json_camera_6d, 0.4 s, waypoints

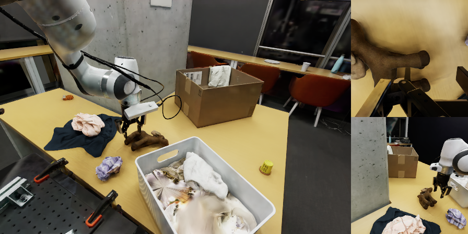R -199 79 793, -6 85 52, -75 30 -58, 67. Camera 619, 7 -85 -53
{"arm": {"position": [-0.199, 0.079, 0.793], "rotation": [0.654, 0.423, -0.627, -0.754, 0.304, -0.582], "gripper": 0.067}}

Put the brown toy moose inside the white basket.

{"arm": {"position": [-0.168, 0.041, 0.848], "rotation": [0.727, 0.399, -0.559, -0.683, 0.339, -0.647], "gripper": 0.067}}
